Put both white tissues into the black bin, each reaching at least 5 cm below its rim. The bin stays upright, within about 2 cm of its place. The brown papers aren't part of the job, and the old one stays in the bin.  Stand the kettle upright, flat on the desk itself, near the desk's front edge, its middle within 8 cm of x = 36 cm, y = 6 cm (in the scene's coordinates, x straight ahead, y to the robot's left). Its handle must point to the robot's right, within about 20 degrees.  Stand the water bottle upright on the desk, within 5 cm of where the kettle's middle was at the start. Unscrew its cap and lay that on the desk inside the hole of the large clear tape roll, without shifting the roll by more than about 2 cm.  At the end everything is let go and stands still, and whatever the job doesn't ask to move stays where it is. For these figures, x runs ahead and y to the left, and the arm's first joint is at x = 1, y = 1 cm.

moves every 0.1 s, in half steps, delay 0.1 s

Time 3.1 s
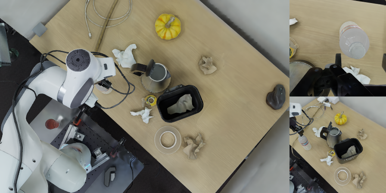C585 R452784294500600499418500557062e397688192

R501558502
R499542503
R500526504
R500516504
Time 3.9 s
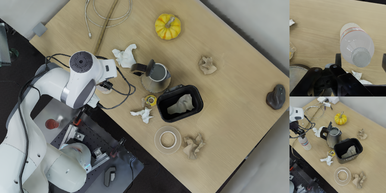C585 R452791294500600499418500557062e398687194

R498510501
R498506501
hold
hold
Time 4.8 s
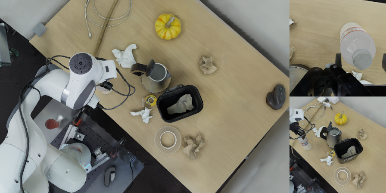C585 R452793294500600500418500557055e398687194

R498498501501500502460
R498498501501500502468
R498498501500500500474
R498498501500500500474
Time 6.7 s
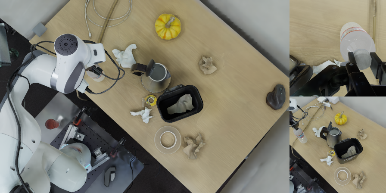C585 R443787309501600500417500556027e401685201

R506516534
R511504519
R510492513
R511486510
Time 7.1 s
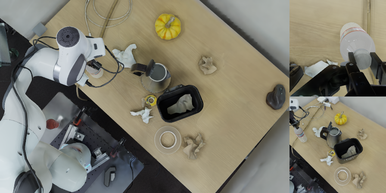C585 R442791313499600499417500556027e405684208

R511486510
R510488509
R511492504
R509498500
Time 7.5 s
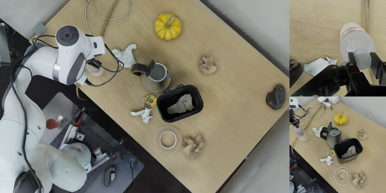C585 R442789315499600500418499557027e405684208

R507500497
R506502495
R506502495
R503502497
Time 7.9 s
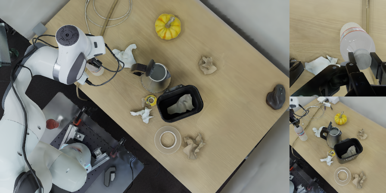C585 R443789315500600500418500557027e405684208

R501502497
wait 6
R500508500
R500514500
R500520500
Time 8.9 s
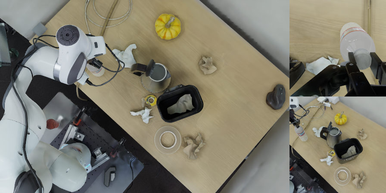C585 R443790315500600499418500557027e405684208

R500526500
R501522502
R501516502
R501510502504498498535
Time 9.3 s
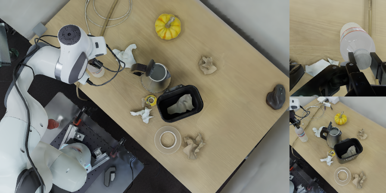C585 R443792315499600498418500557027e406684209

R501506502504498498535
R501506502505498498535
R500506500504498498528
R498508496502498499516
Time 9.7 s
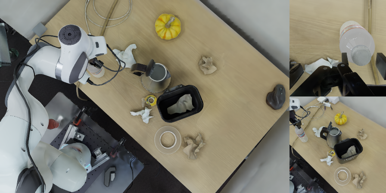C585 R443792316500600499418500557058e406684210

R497508493
R497508493
R497506493
R498502495
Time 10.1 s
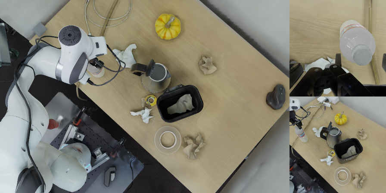C585 R443793315500600499418500557062e406684210

R497500497
R497496499
R499496498
R499496498
R499496498
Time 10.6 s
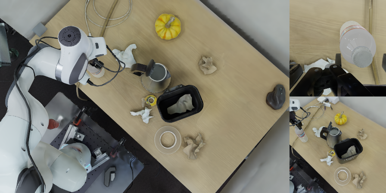C585 R443793315500600499417500556062e406684210

hold
hold
hold
hold
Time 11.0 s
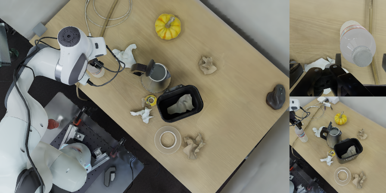C585 R443793315500600500417500556062e405684208

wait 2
R500484500
R500468500
R507438490502502499500
R514412483
R544422452507502497500
R572444424511504495500
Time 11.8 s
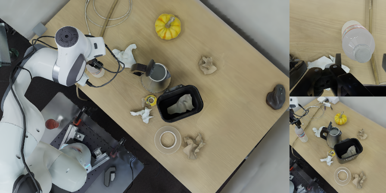C585 R444786313501600501417501556062e403685205

R597478393514504492505
R611506370513506490505
R616528363514506487506
R615538366516506486500
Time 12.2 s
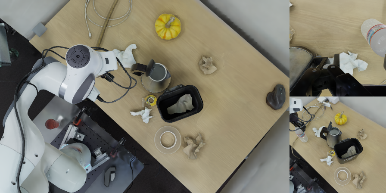C585 R460782297504600508419499558067e397688192

R612552372516504486500
R609562377516504486500
R604578384514504487500
R600590390512502488500
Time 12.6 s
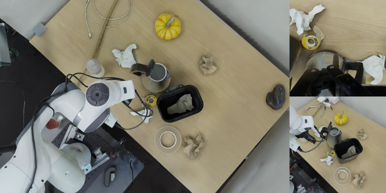C585 R475790280509598515420499559068e393691185

R596602401509502490500
R593610408507502490500
R584610423504502494500
R578608435
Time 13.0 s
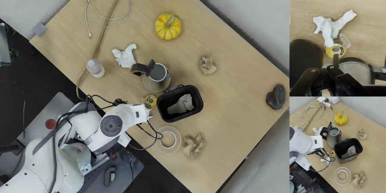C585 R487804265515596523420498560068e394690186

R564586452
R553566468495502498500
R537540486
R527520497
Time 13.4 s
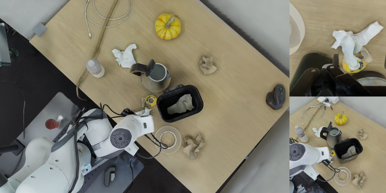C585 R494816257517596523420499560068e404686192

R522508501
R521502502
R521502502
R521502502
R520502500
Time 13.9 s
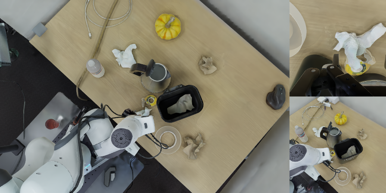C585 R495817257517596523420500560068e407686194

R515504500
R511506500
R504506500
hold
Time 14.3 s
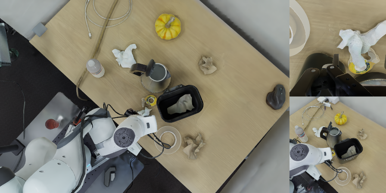C585 R497818257517596522420501560068e409685195

hold
R496496502
R496496502
R496496502
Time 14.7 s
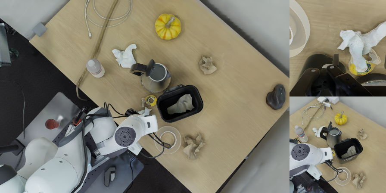C585 R498818257517596522420500560068e411685196

R496496502
R496496502
R496496502
R496496502
R498514505
R500534511
R504560514501498502500
R507584510
R511588506495498502500
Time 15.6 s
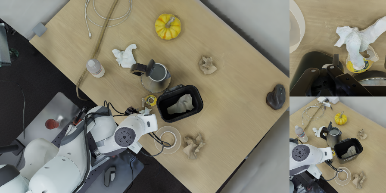C585 R497821261517595526420497560068e416685199

R515582500489500500500
R519556498488500499460
R522532495490500498460
R521514493492500497460
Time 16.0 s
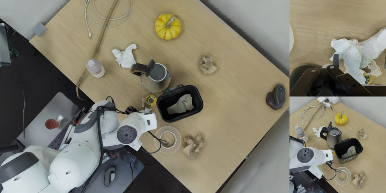C585 R497831261515596525420498560061e426685205

R518506492495500498460
R508510488496500500461
R502512486495500502465
R501512487496500502465
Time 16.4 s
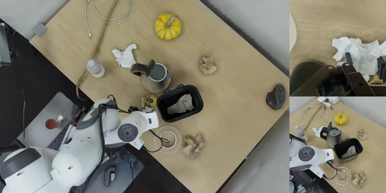C585 R499830262517596524420499560035e428685207

R500510489496500502465
R500510491
R500510491
R500510491
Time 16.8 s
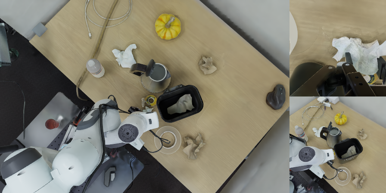C585 R499831262517596524420499559035e428685207

R500510491
R500510491
R500510491
R500510491
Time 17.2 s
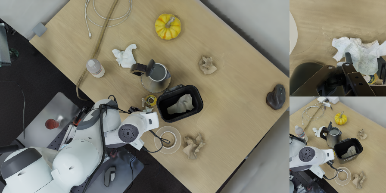C585 R499831262517596524420499559035e427685207

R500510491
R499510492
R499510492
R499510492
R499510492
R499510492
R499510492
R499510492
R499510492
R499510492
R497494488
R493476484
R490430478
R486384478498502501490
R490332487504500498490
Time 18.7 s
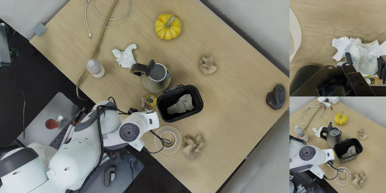C585 R498829259514597520418500558035e423685206

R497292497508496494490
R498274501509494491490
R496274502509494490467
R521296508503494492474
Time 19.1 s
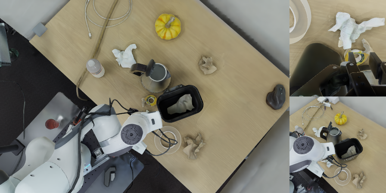C585 R498801259511597523415497553013e402687191

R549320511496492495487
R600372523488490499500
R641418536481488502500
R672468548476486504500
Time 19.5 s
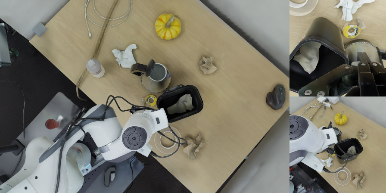C585 R504779261511596525413497549001e397690186

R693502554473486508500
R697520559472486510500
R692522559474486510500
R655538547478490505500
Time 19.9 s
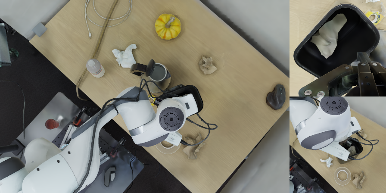C585 R527778268506599516409498542001e418685204

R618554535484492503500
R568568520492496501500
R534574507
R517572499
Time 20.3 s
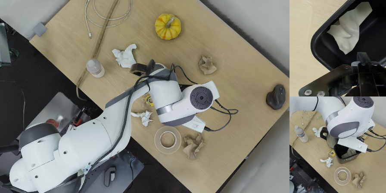C585 R543790274501600508408498538001e436688224

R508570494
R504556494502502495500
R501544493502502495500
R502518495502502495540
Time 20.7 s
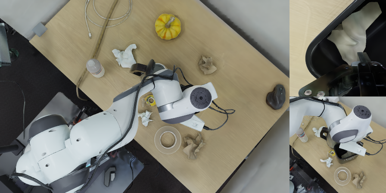C585 R544804273501600506408499538001e440690229

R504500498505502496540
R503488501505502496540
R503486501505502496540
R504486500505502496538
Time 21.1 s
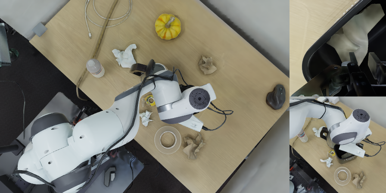C585 R544806273501600506408499538036e441691230

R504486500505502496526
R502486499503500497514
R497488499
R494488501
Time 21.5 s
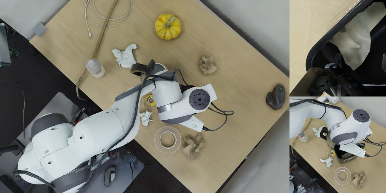C585 R545805273503600507408500539062e441691230

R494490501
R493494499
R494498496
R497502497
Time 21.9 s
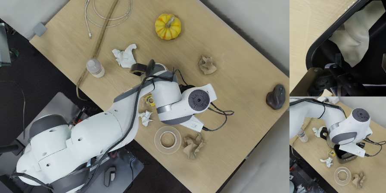C585 R544804274503600508408500539062e440690229

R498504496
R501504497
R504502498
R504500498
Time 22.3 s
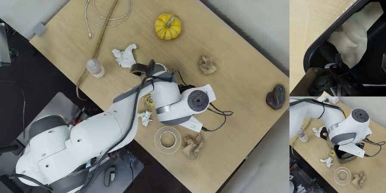C585 R544804273503600509408499539062e440690228

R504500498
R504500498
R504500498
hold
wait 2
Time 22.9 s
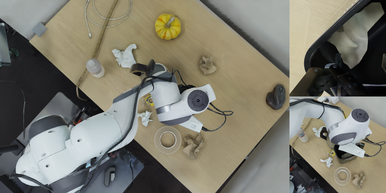C585 R544804273503600508408500538062e440690228

R503482501
R503466501
R497420499500506500500
R488380497501510502500
R445378480499530503506
R406390465498548505506
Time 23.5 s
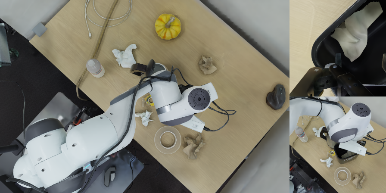C585 R544795273504600507408501539062e437688225

R358432451496568506513
R324468443497580508507
R304498438500586509514
R297510433500588509507
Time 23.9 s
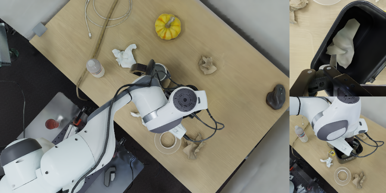C585 R525784265504600502429502571075e421685209

R314544432501584506512
R331572435501578506506
R378618451500558504506
R423650471501542502500
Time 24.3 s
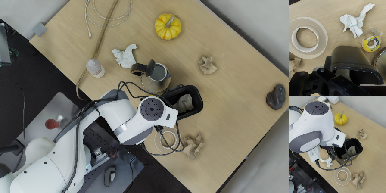C585 R503790257501600500458501591087e408685198

R463656486501524502500
R489648494499516503500
R504614500497510503500
R512584501497510503500
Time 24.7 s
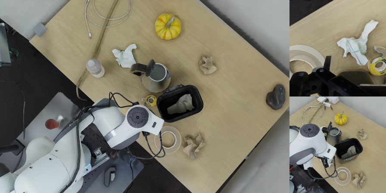C585 R495811254501600501468500595088e407685199

R512550503499508503500
R509526505499508503500
R506510504502508504500
R506502504502508504500
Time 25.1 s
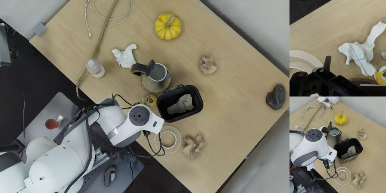C585 R496819254501600499468501595088e414684205

R506500504502508504500
R505500506502508504500
R505500506501508502500
R501502508501506502500
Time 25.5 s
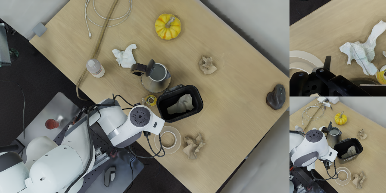C585 R497819254501600500470501595088e414684205

R499502507
R498504505
hold
hold
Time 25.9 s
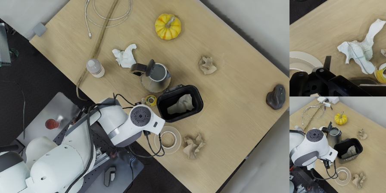C585 R497819255500600500471500596088e415684205

hold
hold
hold
hold
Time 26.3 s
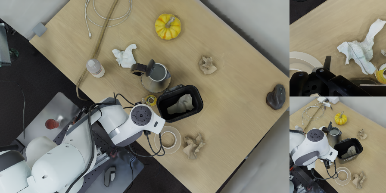C585 R497819255500600500471500596088e416684206

R502512499500492500500
R504524500500484500500
R506540499500480500500
R509550500502478499500
R509554500502482499500
R506554499502488499500
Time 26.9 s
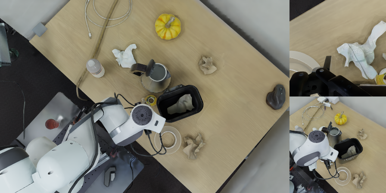C585 R497823255499600499466500594088e419684208

R504550500502492499500
R504546500501492497500
R504544498501492497500
R502542499501492497500
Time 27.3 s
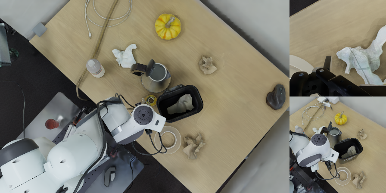C585 R497830255499600499464501593088e425685214

R502540499504494498500
R502536499504494498500
R503526497503492497500
R503516497501492497500
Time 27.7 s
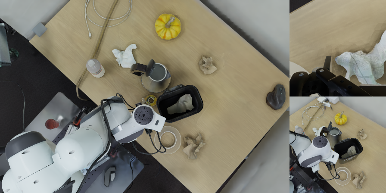C585 R497836255499600499464500593088e429685218

R503508497501494497460
R504502498503494497460
R504500498503494497460
R504500498503494497460
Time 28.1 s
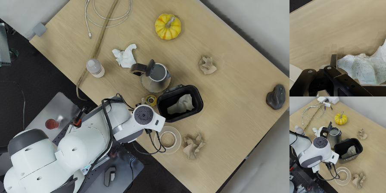C585 R498837255499600499464500593065e430686219

R499502498502494499460
R497502497502496499460
R497502497502498499460
R495502498
